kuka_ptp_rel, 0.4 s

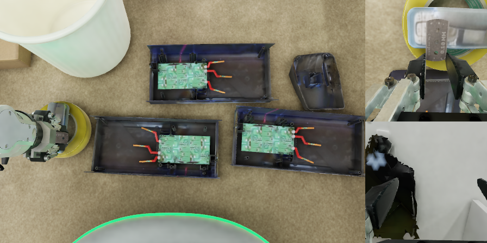R joints -90 84 28 125 -3 4 9, 472 -236 565, 98 -7 16, -8 -99 8, 86. L joints 56 -69 -13 -76 -115 -8 -70, 386 279 69, 8 -1 -100, 100 -5 8, 22. Camera 301 1 713, 18 4 -98, 0 -100 -4

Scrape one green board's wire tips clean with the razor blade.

R: PTP_REL {A1 -1.82, A2 -11.91, A3 -0.98, A4 -2.98, A5 6.77, A6 3.59, A7 -3.72}
R: GRIP(37.5)
L: PTP_REL {A1 1.91, A2 3.85, A3 2.21, A4 -6.94, A5 -0.32, A6 7.56, A7 -0.98}
L: GRIP(0.0)
